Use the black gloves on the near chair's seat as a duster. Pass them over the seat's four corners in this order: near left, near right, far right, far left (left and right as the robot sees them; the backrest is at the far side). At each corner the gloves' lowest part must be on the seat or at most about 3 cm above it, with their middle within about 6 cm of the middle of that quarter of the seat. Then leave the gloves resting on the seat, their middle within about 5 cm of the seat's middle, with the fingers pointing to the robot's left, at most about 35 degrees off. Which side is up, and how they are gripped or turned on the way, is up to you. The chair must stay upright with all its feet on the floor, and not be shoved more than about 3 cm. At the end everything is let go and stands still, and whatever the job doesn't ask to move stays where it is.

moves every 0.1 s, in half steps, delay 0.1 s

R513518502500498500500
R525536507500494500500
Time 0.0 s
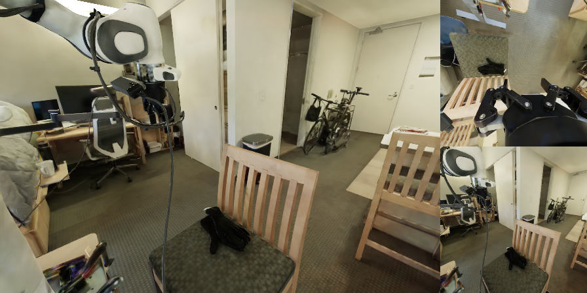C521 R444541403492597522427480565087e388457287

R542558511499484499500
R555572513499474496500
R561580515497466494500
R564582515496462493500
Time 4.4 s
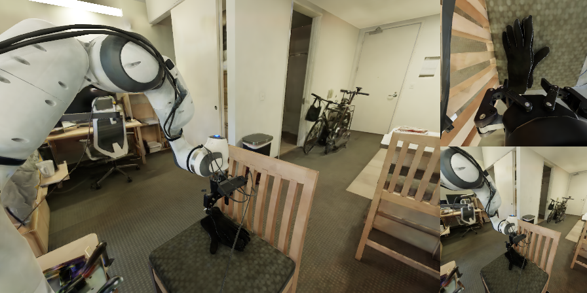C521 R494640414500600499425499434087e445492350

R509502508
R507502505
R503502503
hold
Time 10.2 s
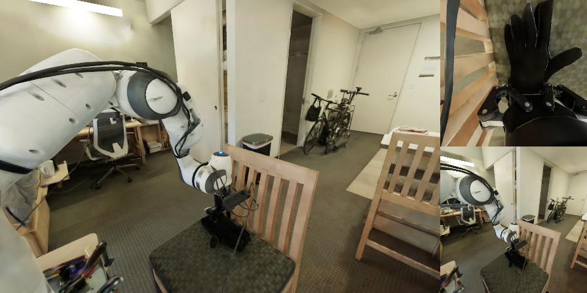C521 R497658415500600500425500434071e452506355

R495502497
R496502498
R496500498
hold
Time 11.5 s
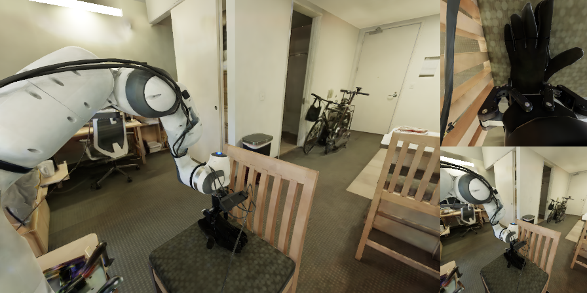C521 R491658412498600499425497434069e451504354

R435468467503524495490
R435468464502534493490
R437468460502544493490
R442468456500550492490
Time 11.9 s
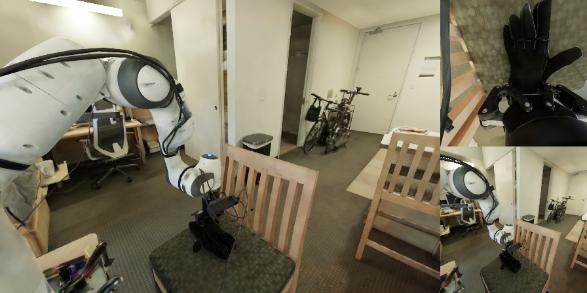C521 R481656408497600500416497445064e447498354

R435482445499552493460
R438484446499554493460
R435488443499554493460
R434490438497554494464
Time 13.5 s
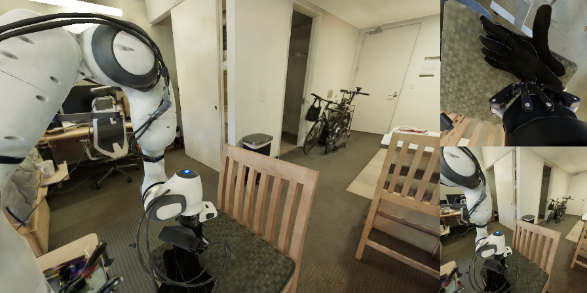C521 R472655367497600498409498542009e447488345

R580486436505550493491
R582486435505550493491
R580488434502550493491
R580488434502550493491
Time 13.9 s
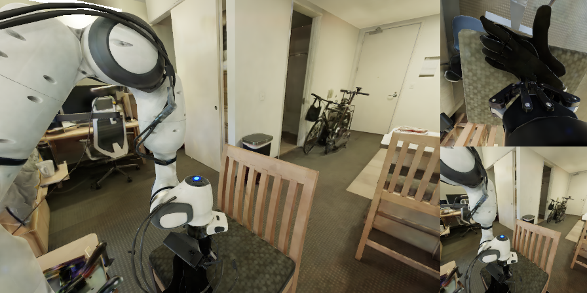C521 R481655356497600499423498563009e453488339

R582488435502550493491
R583488434502550493491
R587488433502550493491
R596490436502552493491
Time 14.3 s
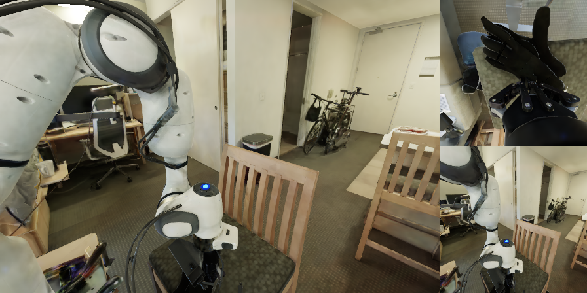C521 R488655345497600499440499580009e457488333

R602490441502552493491
R611492462500554494491
R617492484500554494491
R615494515500554494491
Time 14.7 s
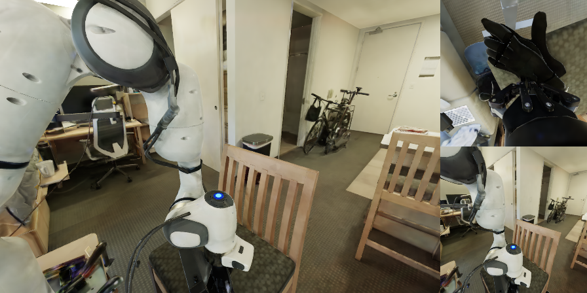C521 R498654335497600499464499593009e460488329

R613494539499554493491
R606494555499554493491
R601494565499554493491
R598494568499554493491
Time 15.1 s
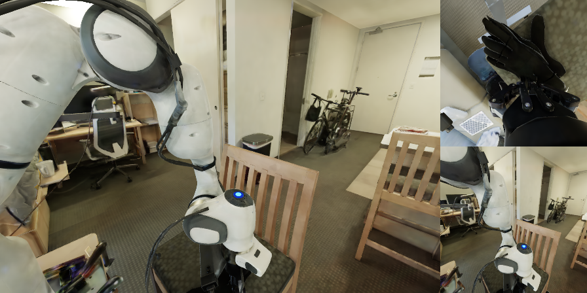C521 R508654340496600500491499600009e459491333

R598494568498556491491
R597494566498556491491
R594496566498556491491
R594496569498554491491
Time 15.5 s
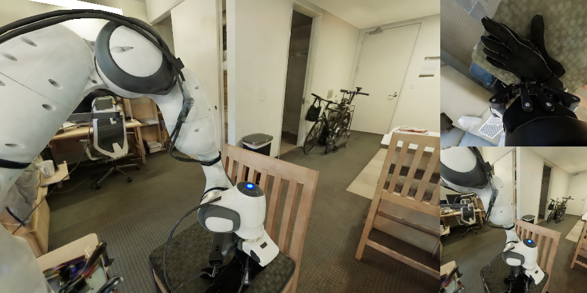C521 R516654348496600500519500598009e457495341

R592496573499550493491
R582496582499542493491
R571496592499534493491
R544496597498524491491
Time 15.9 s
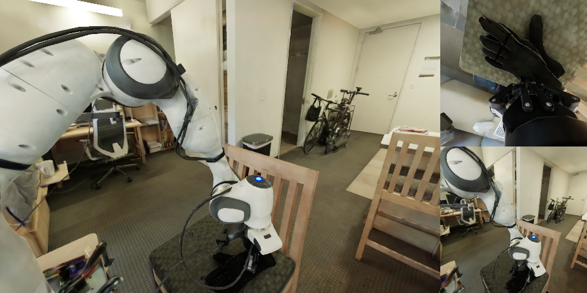C521 R523654358496600501541501591009e454499347

R518496602498518491491
R499496598498514491491
R481496592497512494491
R470496589499510496491
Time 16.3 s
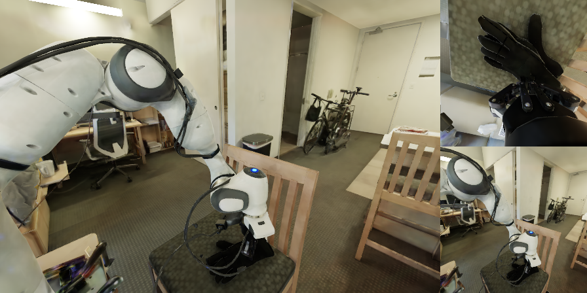C521 R520654370498600500548501588009e450501353

R466496582499510496491
R459494580499510496491
R455494578499510496491
R452494575499510496491
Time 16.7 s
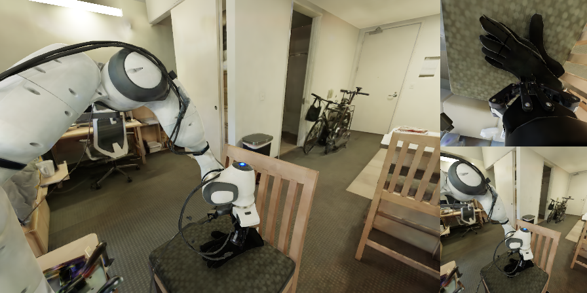C521 R512655381497600500552501585009e444501358

R449492575499510496491
R445492576499508496491
R446490575499508496491
R443490575499508496491
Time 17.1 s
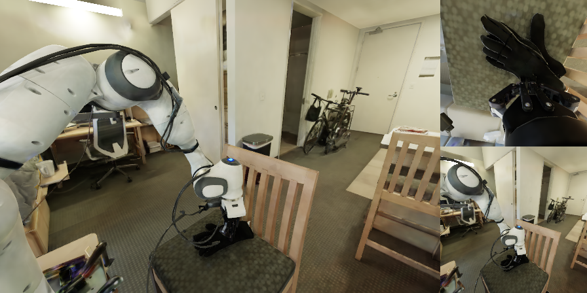C521 R503655391497600500555501583009e438501362

R443490575500510494491
R445490571500510494491
R447490566500510494491
R454490541500508494491
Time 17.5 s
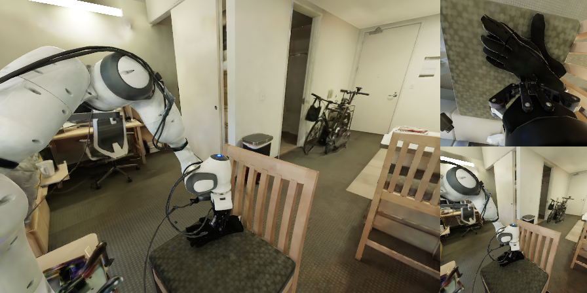C521 R493655401498600500559501581009e431501365

R462488518500506494491
R480488475500508494491
R491488441500510497491
R499488421500510497491
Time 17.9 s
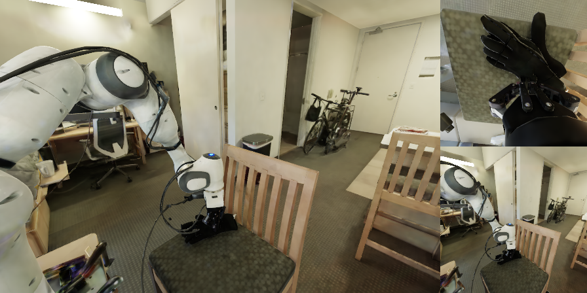C521 R488655400499600500563501578009e428500365

R505488407500508497491
R510488400500506497491
R514488402
R514488407502502496491
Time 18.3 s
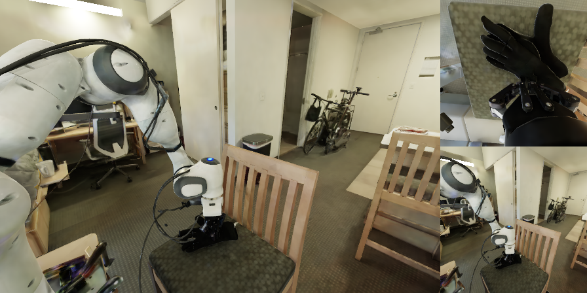C521 R488655387498600499567502574009e431496362

R513488419503502497491
R512488433
R512488454
R513492464
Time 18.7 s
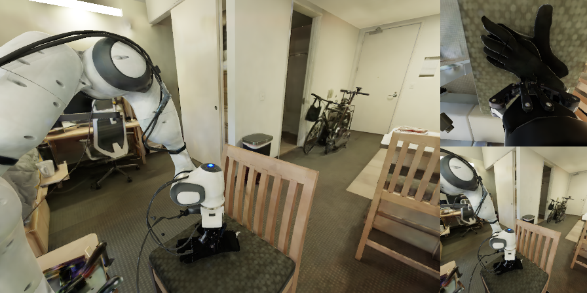C521 R488655376497600499569502573009e435494359

R514494471502498493491
R516494473502498493491
R516496473
R517496471
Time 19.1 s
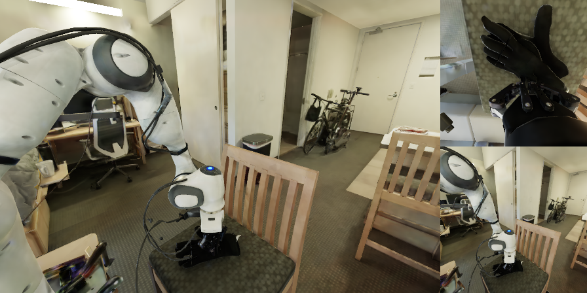C521 R488655373498600500569502572009e437493357

R517496477
R518496476
R517498474
R519498473
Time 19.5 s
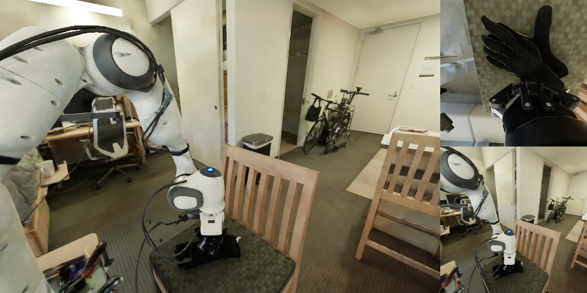C521 R488655371498600500569501572009e439492356

R518498476
R517498480
R517498483
R516498485
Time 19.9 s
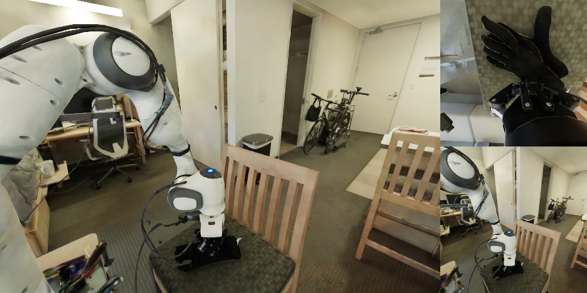C521 R488655369498600501569501572009e439492355

R516498485
R518498487
R516498488
R516498488
R516498488
R516498488
R516498488
R516498488
R516498488
R516478488499498496540
R516456488499498496540
R518444490499486496540
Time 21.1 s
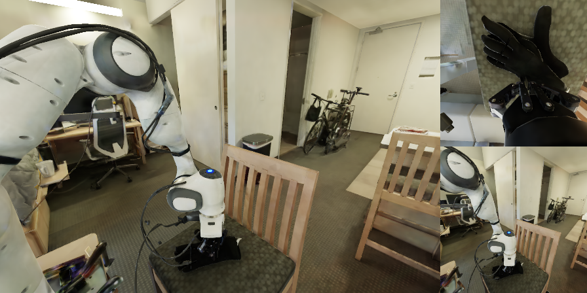C521 R488655368498600500569502572020e439491354

R518432500502474496540
R518430511502460496540
R516430515503450497540
R515432519503444497539
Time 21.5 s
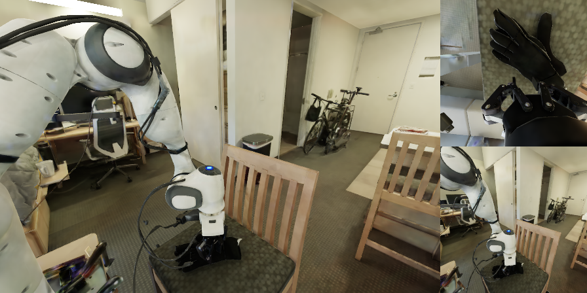C521 R488650366498600498558502581058e437488353

R514436522503442497529
R514440525504442496520
R516442526504442496510
R517448531504442496500
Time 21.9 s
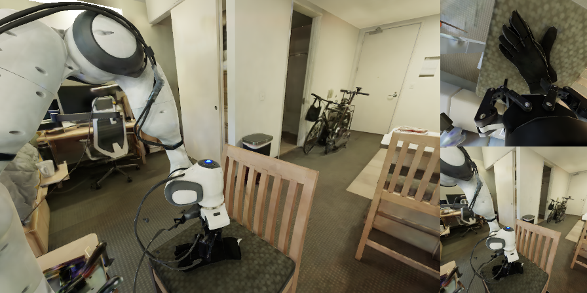C521 R488646368498600498534502594087e436485350

R515450535504442499500
R515456538504442499500
R515460538504446499500
R517462534506458497500
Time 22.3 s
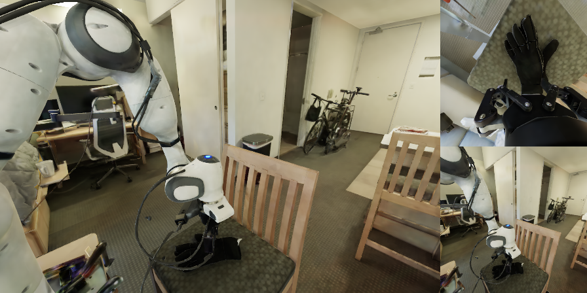C521 R488644371498600498507502600087e435483349

R519466534506462497500
R519468534506462497500
R522468531506470497500
R524468532506476497500
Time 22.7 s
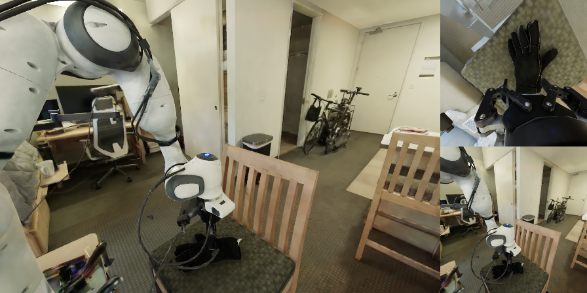C521 R487644373498600498491502600087e435482349

R526468535506480497500
R527468533504484496500
R527470530506488497500
R525470526506492497500
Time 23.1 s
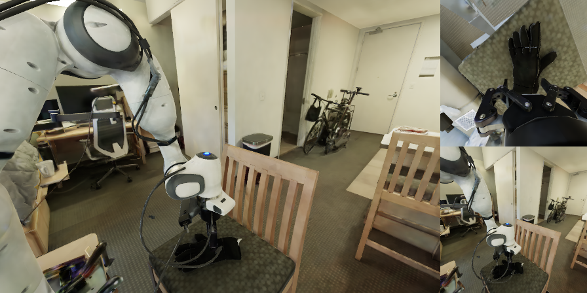C521 R487643374498600498485502599087e435482348

R524470524506494497500
R524470524506494497500
R524470524506494497500
R521474521506496497500
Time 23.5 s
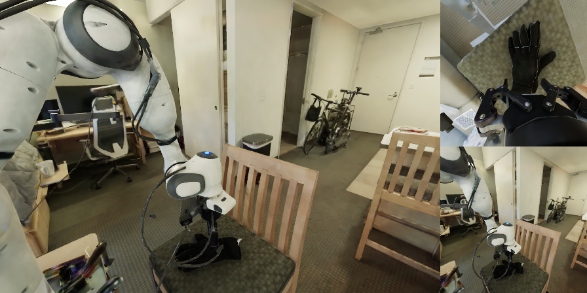C521 R488642376499600499483501599087e435482348

R513482512
R507492505
hold
R497504500
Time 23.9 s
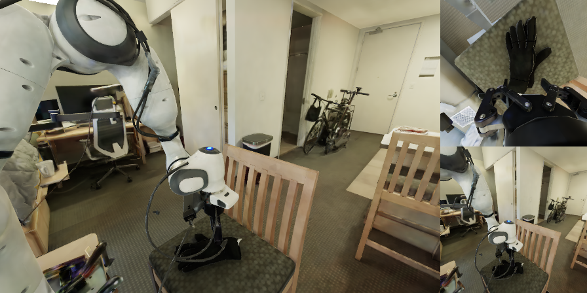C521 R490639378500600501482499598087e436480346

R496504498
R497504497
R497504497
R500504497
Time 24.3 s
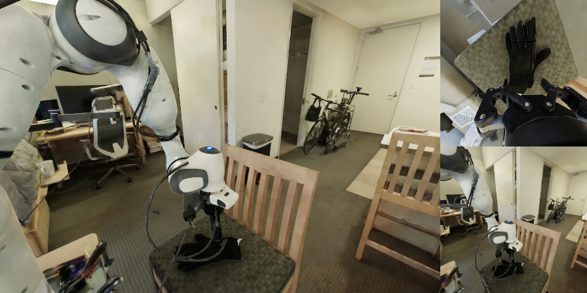C521 R490639378499600501482499598087e436480346

R499504496
R500504497
R500504497
R500504497
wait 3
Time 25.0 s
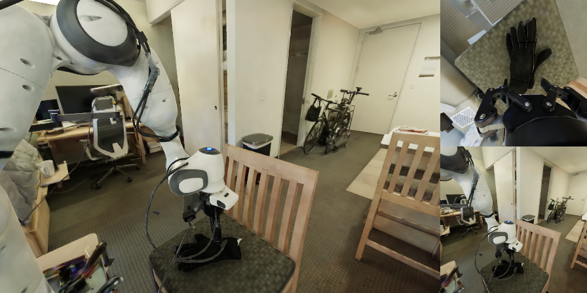C521 R490640377499600500482499598087e436481347

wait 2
R500518497
R497536494499502499500
R497558494
R500570497
R504556502
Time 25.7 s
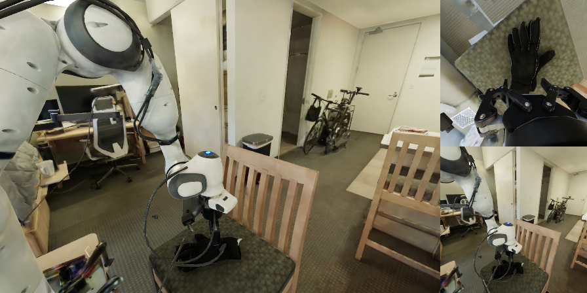C521 R488645375499600499481501598087e438484348

R509552508
R512546511
R512540513
R512536513
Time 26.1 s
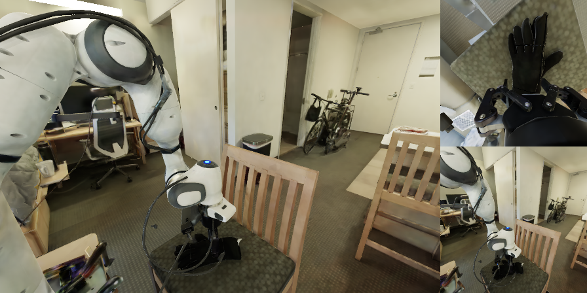C521 R488652375499600498482502598087e441489351

R511532512
R511530512
R511528512
R511522512
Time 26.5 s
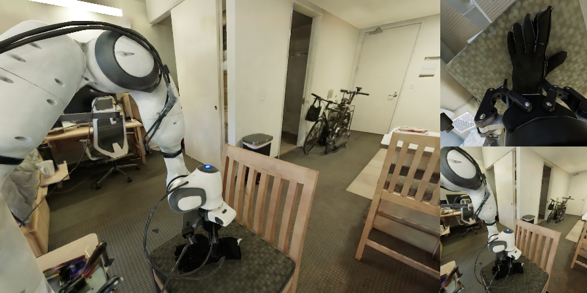C521 R488656375499600498482502598087e443492352

R511520509
R509522510
R509520510
R508516509
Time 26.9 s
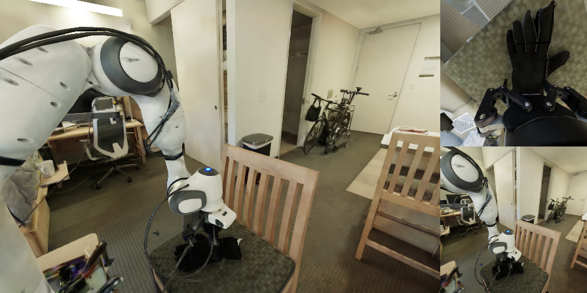C521 R488658375499600498482502598087e445494352

R509512508
R509510508
R508508506
R508508506
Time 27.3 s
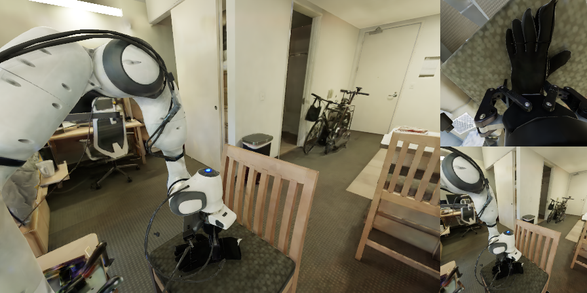C521 R488658376499600499482501598087e445494352

R507508505
R505506503
R504504502
hold
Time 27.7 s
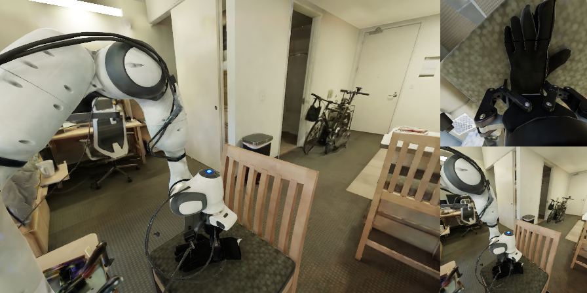C521 R489659376500600500483500598087e446495352

hold
hold
hold
hold
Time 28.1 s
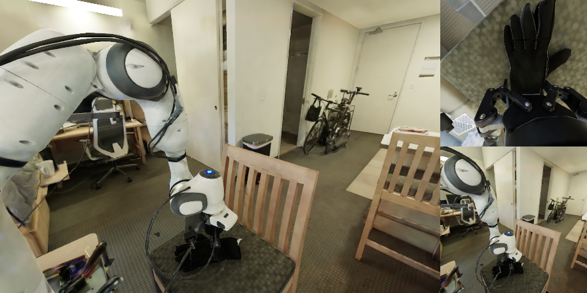C521 R489659376500600500483500598087e446496352

R499500499499500499460
R499500499499500499460
R499500499499500499460
R495500497499500501460
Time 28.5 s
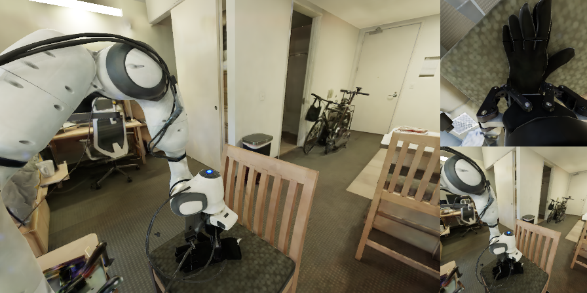C521 R490659376501600500483500599069e446496352

R492502500499500501460
R492502500499500501460
R492502500499500501460
R492502500
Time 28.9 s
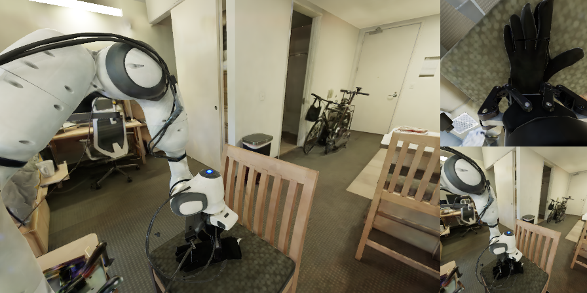C521 R490659376501600500483500599069e446495353

R492502500
R492502500
R492502500
R492502500
R492502500
R492502500
R492502500
R492502500
R492502500
R479488500
R467474502
R442474504
R420474504
R406476503500508500490
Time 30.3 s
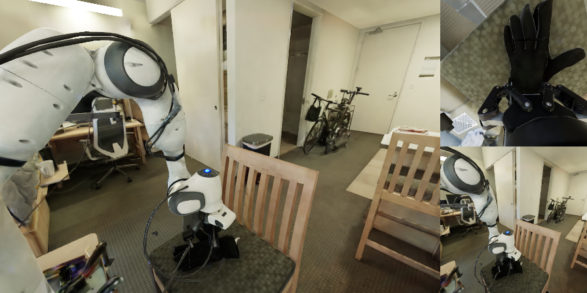C521 R485658377500600500481500598068e444494354

R398476503500512500490
R398476500500514500490
R397476498500516500490
R408476491500516500490
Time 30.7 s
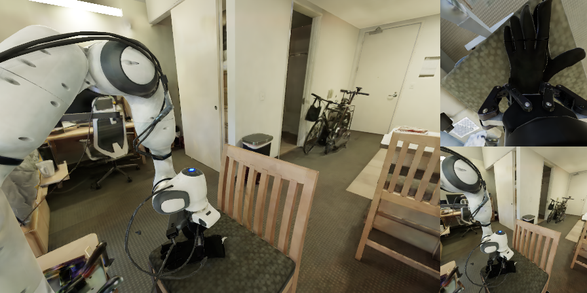C521 R471658379500600499486501599068e439493356

R422476484501516499490
R457476464501514499490
R487476447501514499490
R524476433500516500490
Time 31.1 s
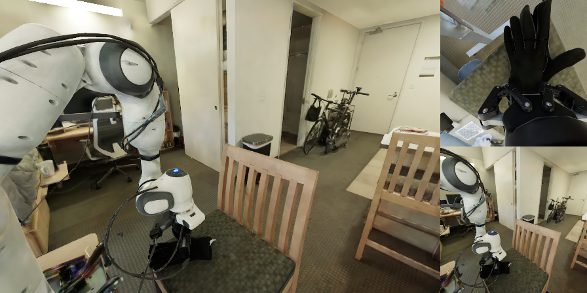C521 R462658376501600499490501600067e438492355

R548476425501518501490
R561476421503518500490
R567476422503516500490
R567478424503514500490
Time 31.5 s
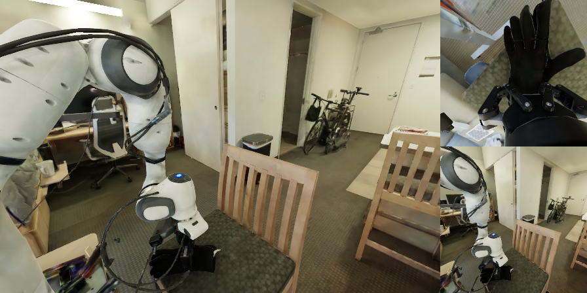C521 R469658365500600498501502600067e445491350

R565478429503512500490
R562478431504510499490
R562478431504510499490
R562478428504510499490
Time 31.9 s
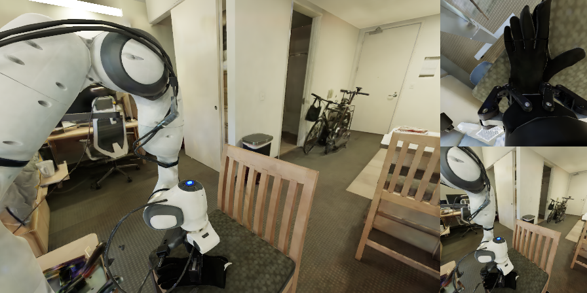C521 R479658354500600498508502600067e453491342

R563478430501510499490
R565478431501510499490
R566478433501510499490
R572480436503510500490
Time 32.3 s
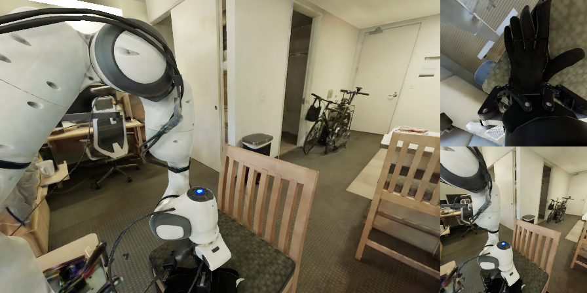C521 R487658343500600498515502599067e458491335

R577480439503510500490
R586480455504510502490
R592482471504510502490
R592484501504510502490
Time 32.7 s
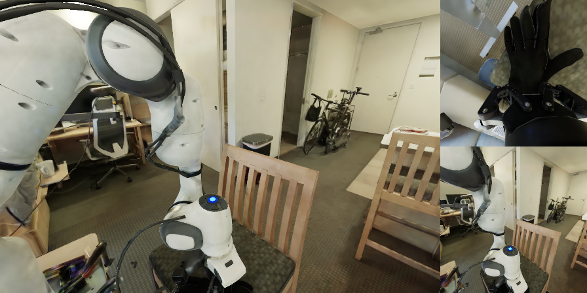C521 R498657334500600498522502597067e461491331

R591486523503510500490
R585488544501512501490
R580492560500514500490
R574496568499514501490
